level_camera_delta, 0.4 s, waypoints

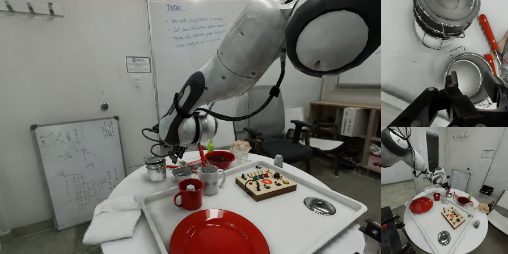R -69 334 753, -25 87 42, 58 -22 79, 35. Camera 450, -1 25 97, 100 4 0

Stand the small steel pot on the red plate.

R489521490497500500499
